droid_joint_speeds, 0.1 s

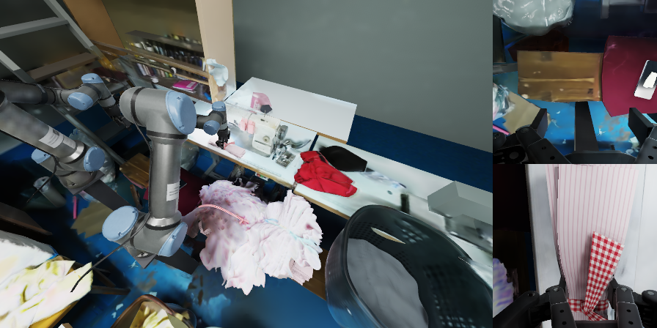R joints -69 -130 -93 -47 90 -75, 664 -181 14, 0 0 -100, 100 9 0, 42. L joints -59 -78 -139 -54 90 25, 345 347 141, 0 0 -100, 9 -100 0, 87. Camera 66 -757 855, 52 34 -79, 56 -83 1

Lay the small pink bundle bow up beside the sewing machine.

[0.00, -0.01, 0.00, 0.01, 0.00, 0.00, 0.98, 0.00, 0.00, 0.00, 0.00, 0.00, 0.00, 0.00]
